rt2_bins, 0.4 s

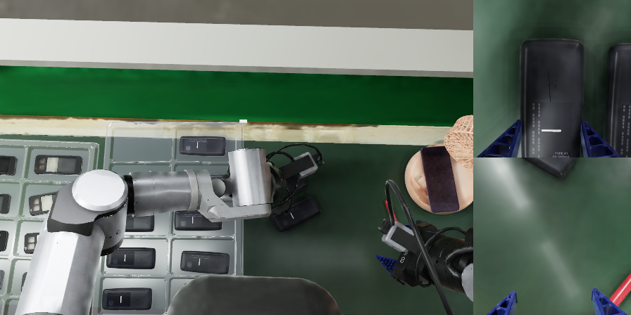R 217 -314 114, 24 44 -87, 88 -47 0, 57. L 343 -103 22, 16 -31 -94, -88 -48 0, 47. Camera 154 -9 1125, 23 1 -97, 2 -100 0

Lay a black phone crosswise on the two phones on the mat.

0 128 128 128 128 128 129 115 127 129 146 129 127 129 115
